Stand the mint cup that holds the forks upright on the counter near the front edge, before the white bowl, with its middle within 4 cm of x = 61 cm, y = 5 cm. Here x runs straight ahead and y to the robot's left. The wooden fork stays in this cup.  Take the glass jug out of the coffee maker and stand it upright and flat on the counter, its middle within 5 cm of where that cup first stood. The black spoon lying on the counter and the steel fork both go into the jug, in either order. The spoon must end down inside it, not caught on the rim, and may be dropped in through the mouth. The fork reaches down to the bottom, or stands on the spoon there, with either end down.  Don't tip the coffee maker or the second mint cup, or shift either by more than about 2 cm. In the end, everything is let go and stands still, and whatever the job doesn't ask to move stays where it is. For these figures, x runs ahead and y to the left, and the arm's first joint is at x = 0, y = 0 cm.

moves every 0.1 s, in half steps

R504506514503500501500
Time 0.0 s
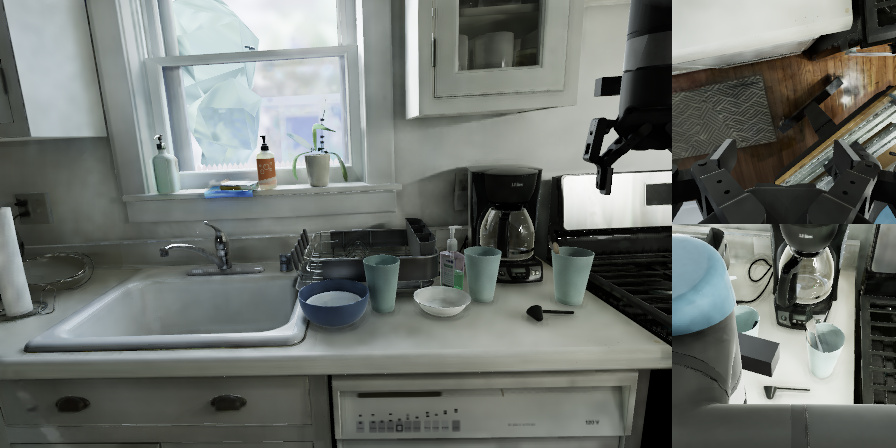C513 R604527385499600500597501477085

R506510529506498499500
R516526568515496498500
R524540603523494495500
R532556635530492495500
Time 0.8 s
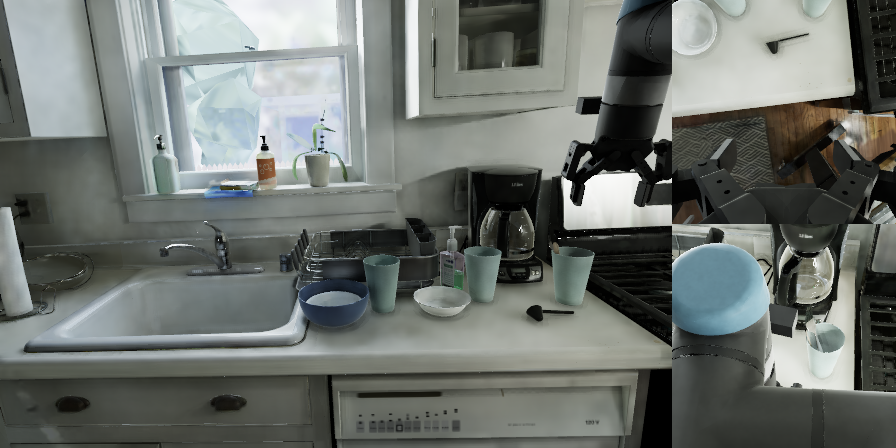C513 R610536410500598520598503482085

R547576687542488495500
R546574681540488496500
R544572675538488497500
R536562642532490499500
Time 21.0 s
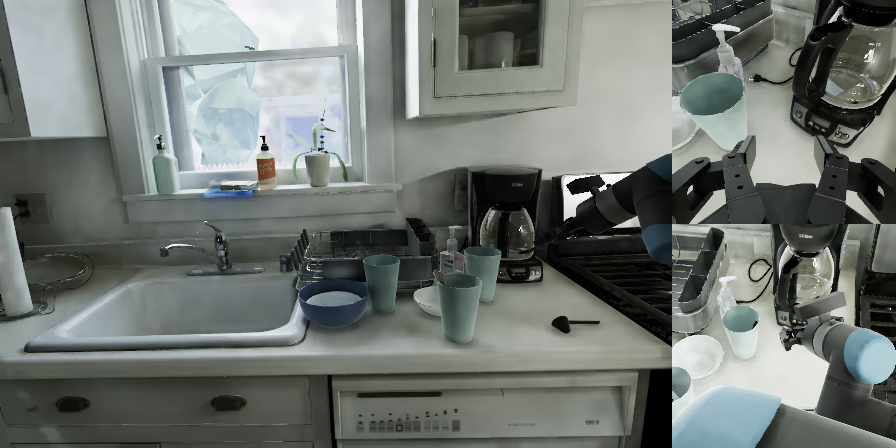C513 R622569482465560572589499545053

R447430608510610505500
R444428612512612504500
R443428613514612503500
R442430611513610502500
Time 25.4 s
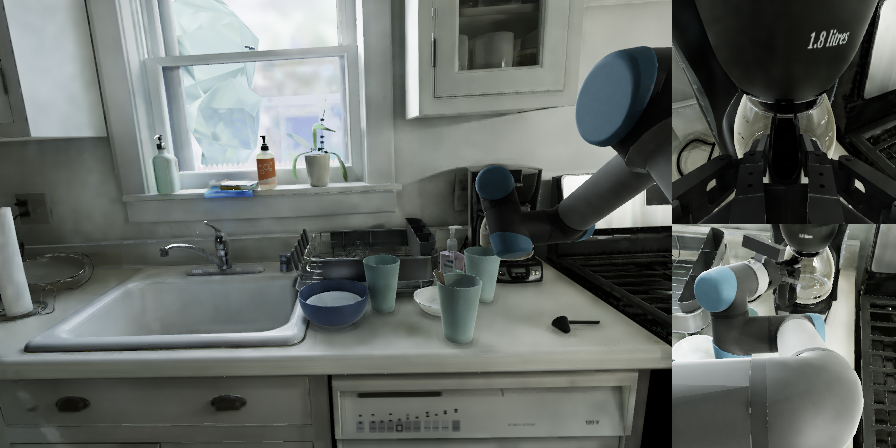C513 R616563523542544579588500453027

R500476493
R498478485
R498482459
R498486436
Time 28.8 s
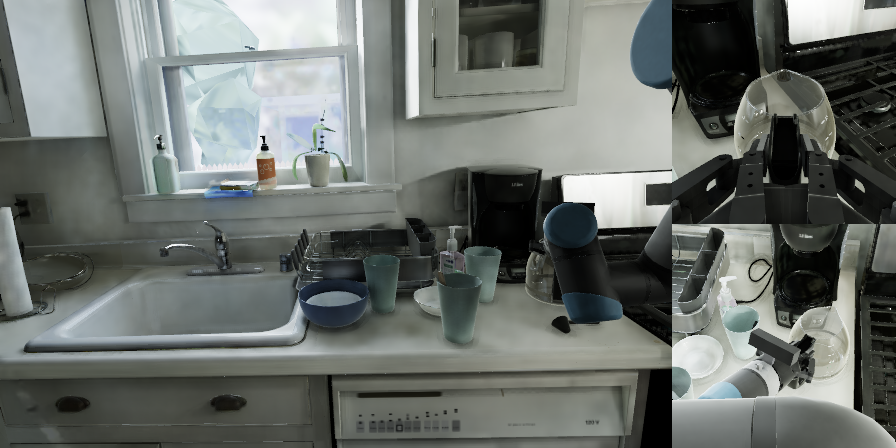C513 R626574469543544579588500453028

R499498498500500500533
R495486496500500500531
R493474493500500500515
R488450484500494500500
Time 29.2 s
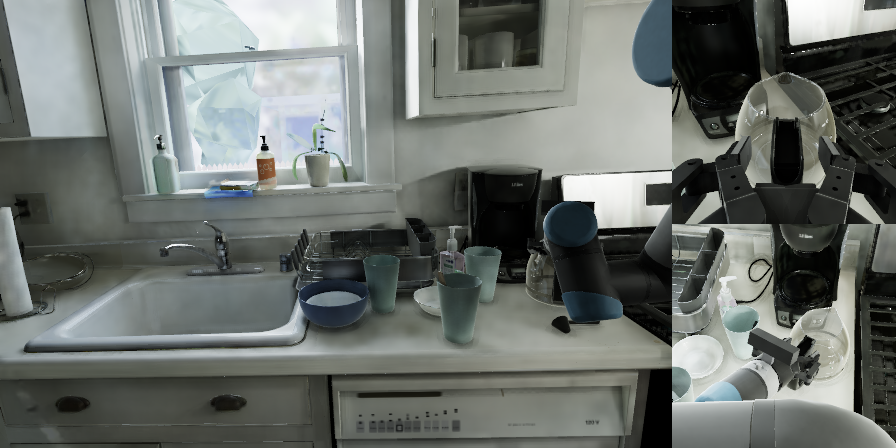C513 R626573468542544579588500453060

R483432476498486501500
R487436468497466502500
R494448464494448501500
R506472461490424504494
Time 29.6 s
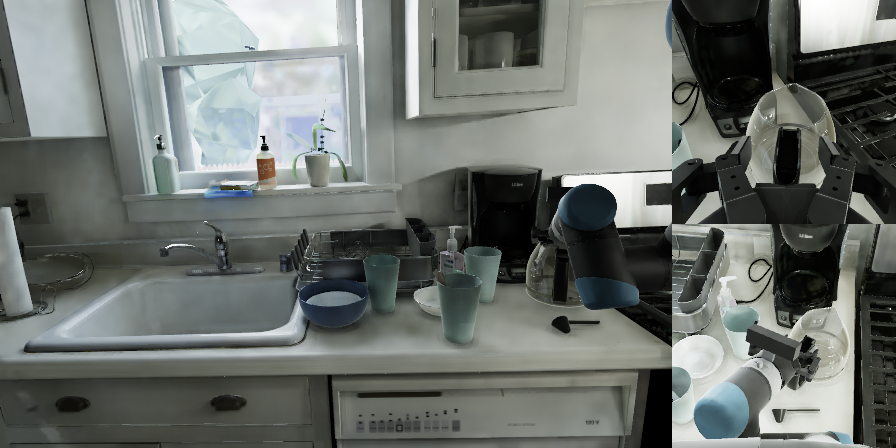C513 R624567465535545582592500460060

R514494458489408502494
R522508456488396500490
R524516452488388500490
R526518451490388499491
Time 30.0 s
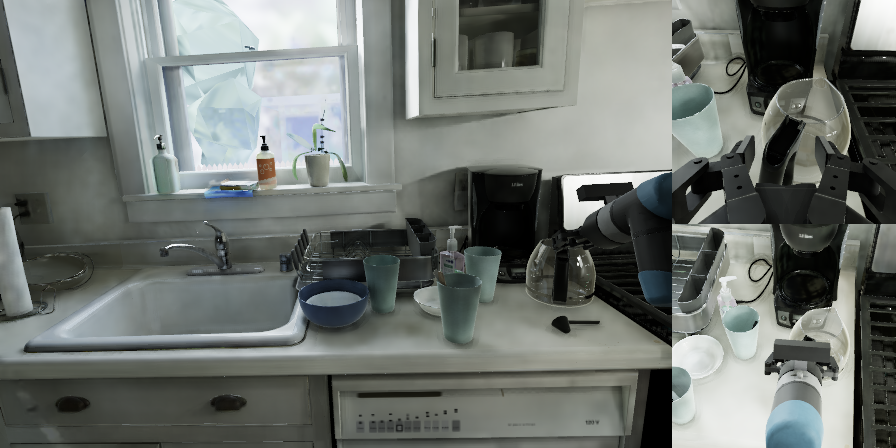C513 R627567461502550586600499498054

R526520451490390499494
R527516455493400500494
R524514459493410500500
R523510465496420500495
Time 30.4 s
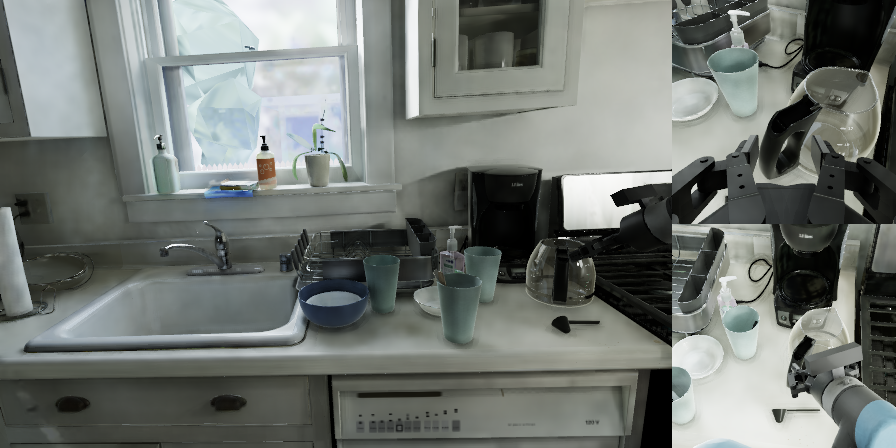C513 R630571455462556574589499546047

R522510467496428500500
R521512473497432499495
R520516476496436498500
R518524480498434497495
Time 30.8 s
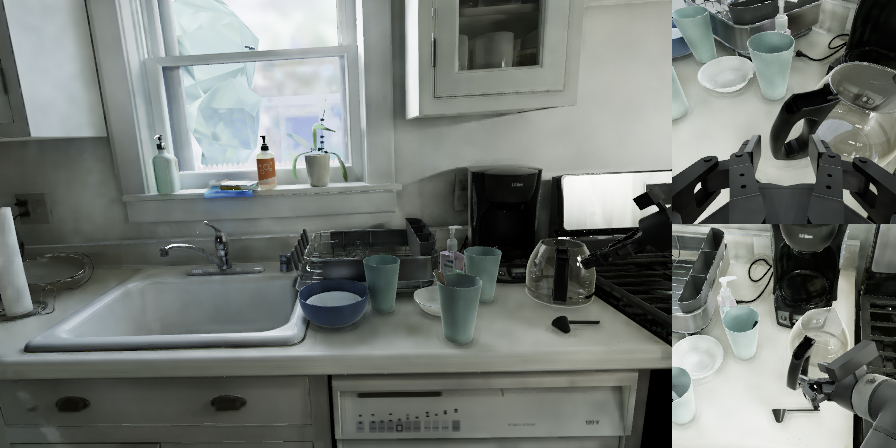C513 R632573451443558558571500570043

R516532481497434495500
R515546482497428495494
R513560483497422495494
R511586484496414493492
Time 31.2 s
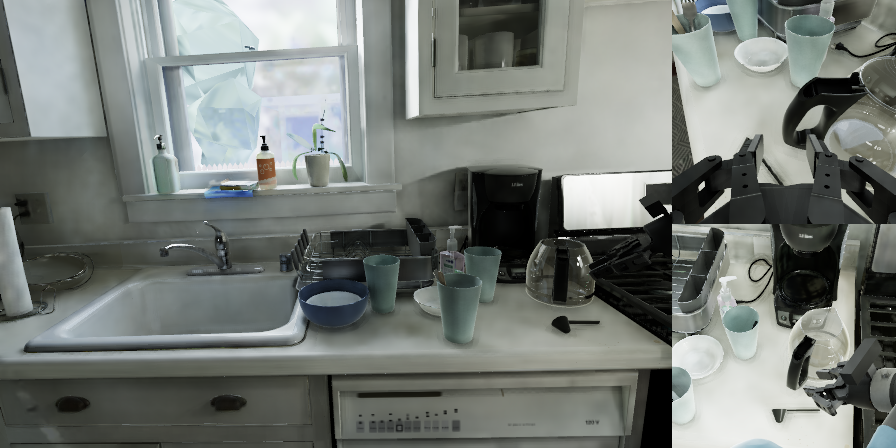C513 R633578449432561541551500586040

R509606485497406492492
R507602489497416492493
R504590491499428494494
R503562493498450497500
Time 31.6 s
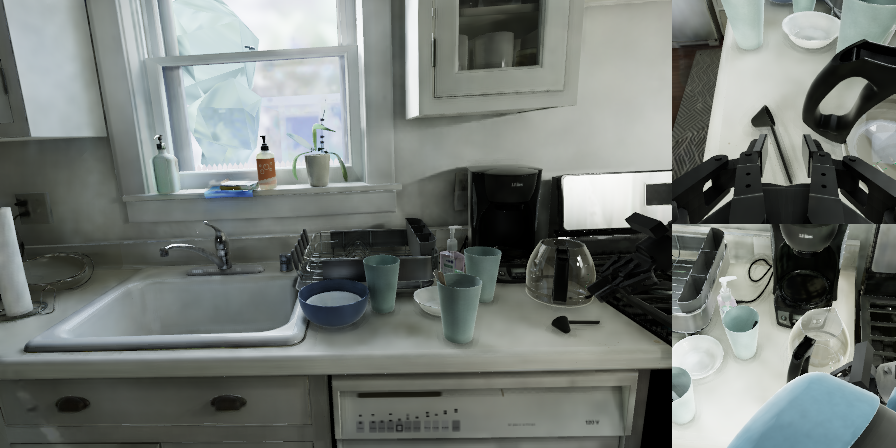C513 R634590448424564514518500598032

R501540497499470498500
R502522499500484500500
R500510500500492500500
R500504500
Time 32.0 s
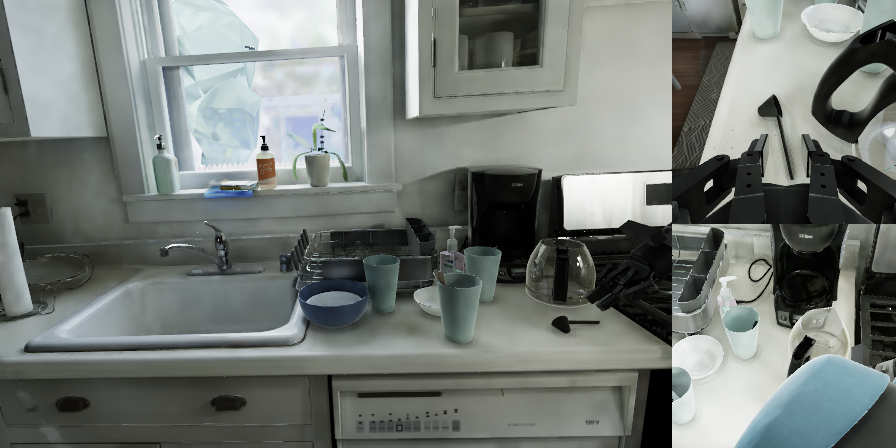C513 R634594447423564504505500600030

hold
hold
hold
hold
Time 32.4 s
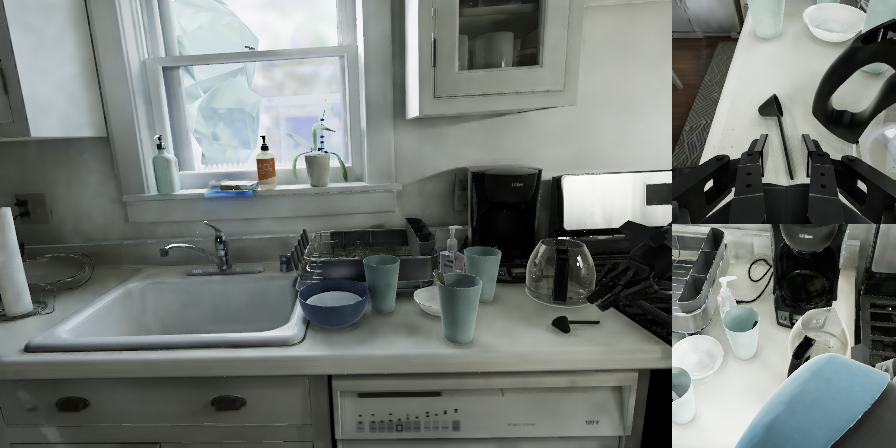C513 R634595447423564503504500600030

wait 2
R496504500
R494508501
R484520501
R474532500
R471538499
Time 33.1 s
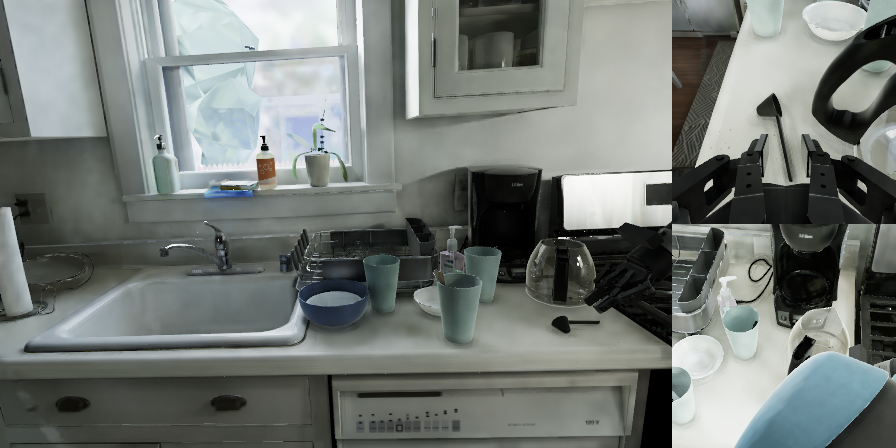C513 R633596448424564503504500600030

R471542499
R478540499
R483538499
R487530498
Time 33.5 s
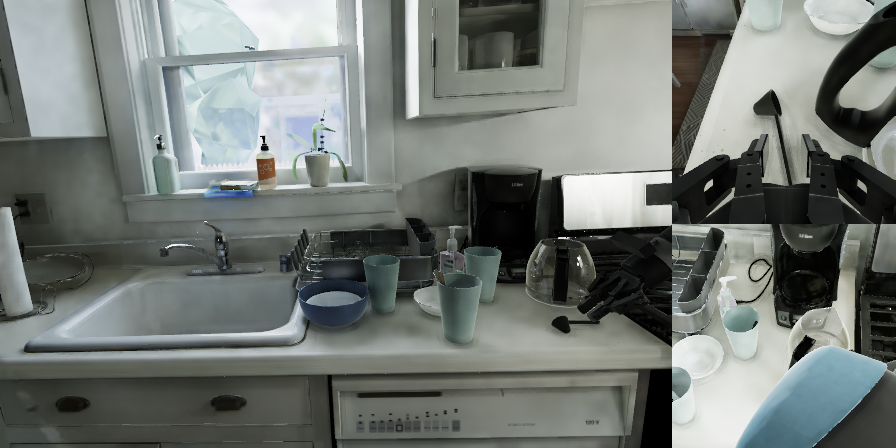C513 R630601448424564504504500600030

R492522498
R493516497
R496510498
R496506498498500501491
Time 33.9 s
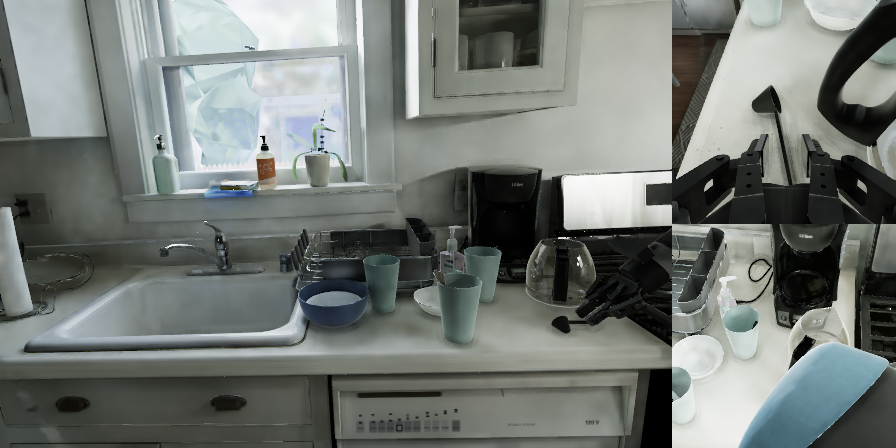C513 R630603448424564503504500600030

R496504498498500501491
R496504498498500501470
R498502497500500500470
R499502498500500500476
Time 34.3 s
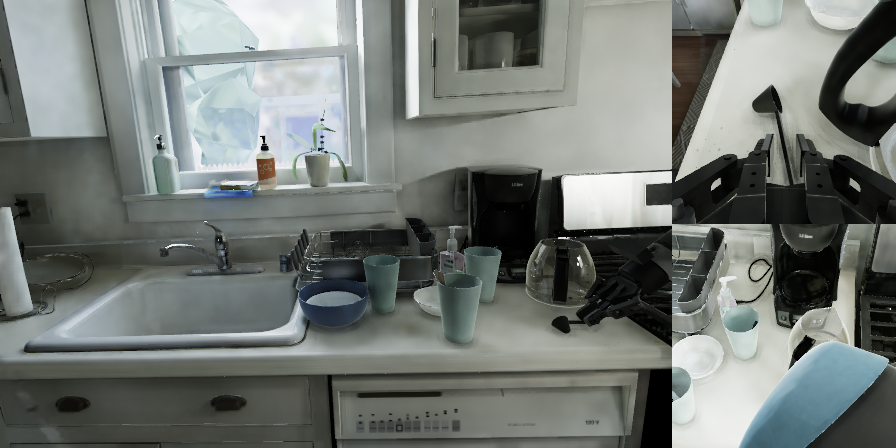C513 R630603448423564503504500600016

R499500498500500500479
R500500500500500500489
hold
hold
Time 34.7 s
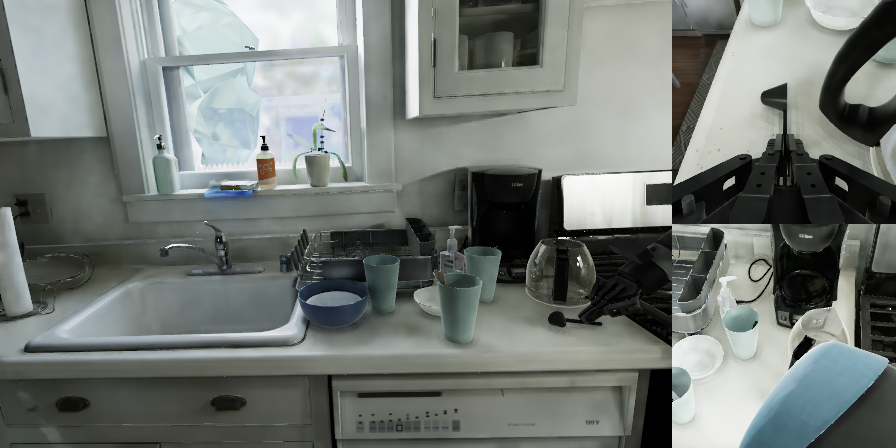C513 R629603448423564503504500600004

R501488497499502498500
R500474496499504498497
R501438490500516493497
R503404486500524488497
R508370486497540480497
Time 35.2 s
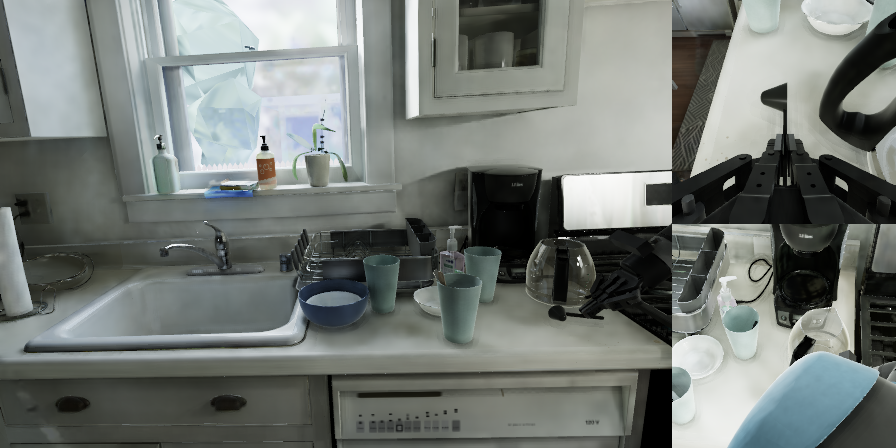C513 R629598447425566506509501600004

R512348485497552476497
R515334491493566469497
R517326494491578466497
R518326503486586462497
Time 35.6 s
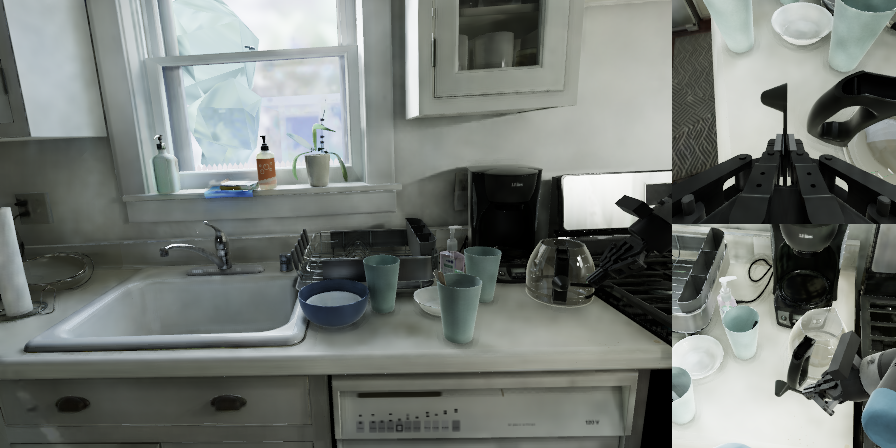C513 R630582445435573519529501596004

R518326510483592461497
R519344526480592463497
R520360540477590467497
R524390562478582471497
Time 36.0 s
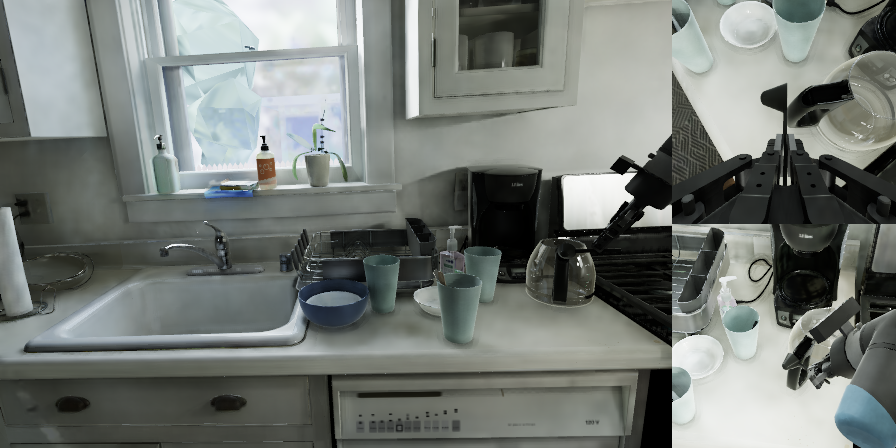C513 R633562448460586532566502575004

R528414579480576475497
R533446599480566479497
R536470616482560483497
R539490624482554485497
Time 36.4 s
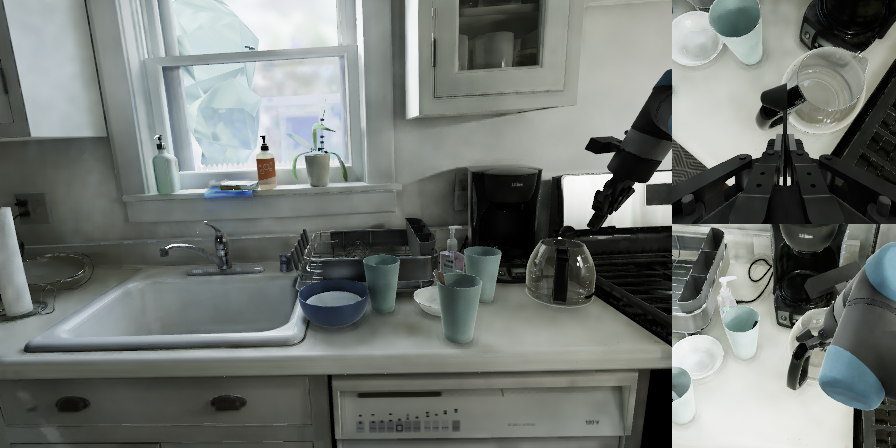C513 R636554458478592533585501553004

R539502628483550487497
R535506610485540491497
R528506591489532493497
R519504561492522495497
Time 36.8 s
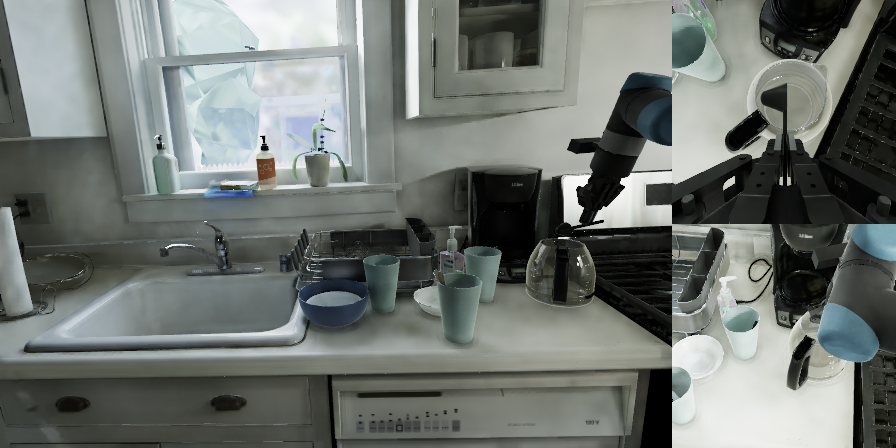C513 R640555472488595530593501537004

R513500539496514498497
R506498522499506498497
R505496511
R503496508
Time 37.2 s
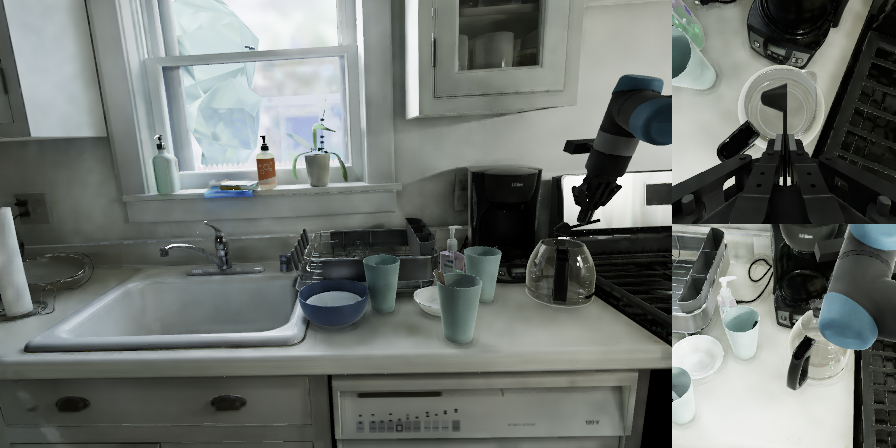C513 R641556475490595529594500533004

R502496503
R502496503
hold
hold
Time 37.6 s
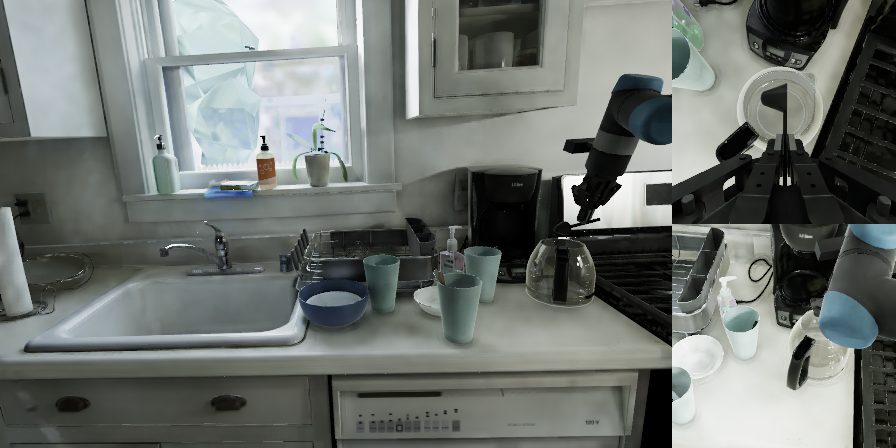C513 R642555475490595529594500533004

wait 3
R498508501497500499497
R498516504494500499497
R492536514485502495497
R489552521480502494497
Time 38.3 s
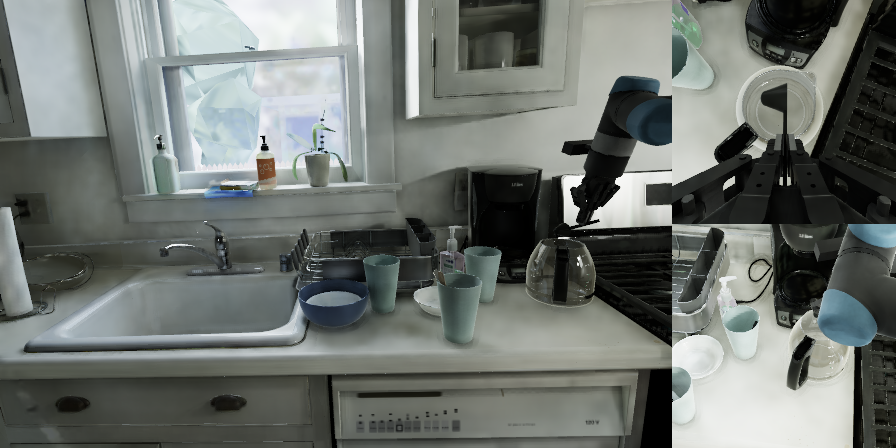C513 R641557476491596527594500533004

R484568531473502491497
R481580538468500489497
R479586541467500488497
R477588542467500488497
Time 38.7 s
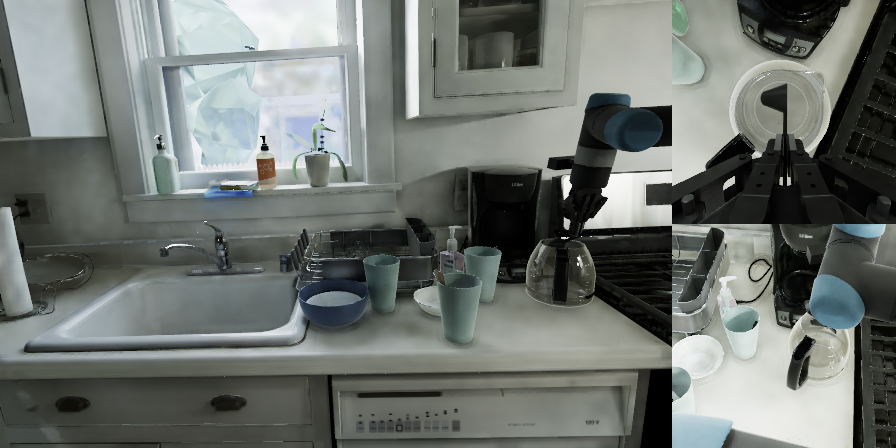C513 R639566480495599515594500533004

R480576536470500490497
R483562529476500491497
R488542519485500495497
R493526511491500496497
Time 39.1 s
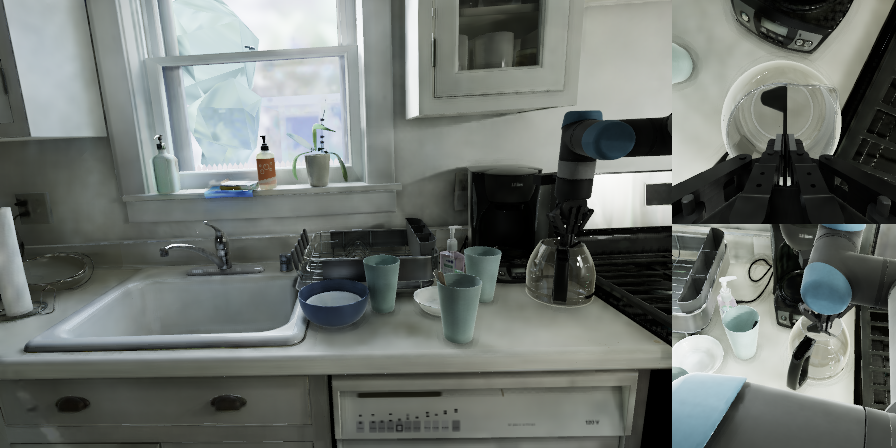C513 R638574484498600505594500533004

R495514508494500499514
R498508504
R497504502500502500519
R498504501500502500519
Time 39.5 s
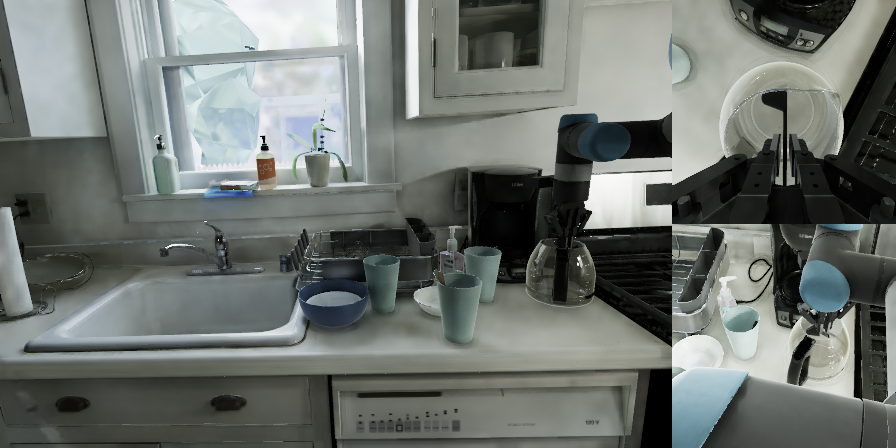C513 R637575485499600503594500533010

R498502501500502500513
R500502500500500500505
hold
hold
